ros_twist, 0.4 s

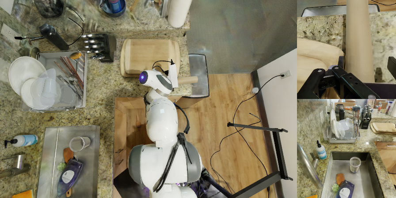R 464 -469 200, -21 -61 -77, -84 52 -18, 74. Camera 312 -126 1123, 17 -13 -98, -60 -80 0

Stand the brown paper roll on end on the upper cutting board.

twist: {linear: {x: 0.001, y: -0.001, z: -0.005}, angular: {x: 0.00, y: 0.01, z: 0.00}}
gripper: {position: 0.074}
